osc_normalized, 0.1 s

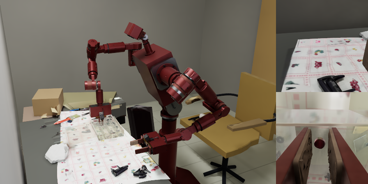R 448 -139 21, 0 0 -100, 100 6 0, 12. L 377 421 148, 100 1 -7, 1 -100 -1, 74. Base. Camera 727 1545 869, -29 -89 -34, -95 31 0

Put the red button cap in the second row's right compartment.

[-0.005, -0.001, 0.072, 0.000, 0.000, 0.000, 0.66, 0.000, 0.000, 0.000, 0.000, 0.000, 0.000, -1.00, 0.000, 0.000, 0.000]
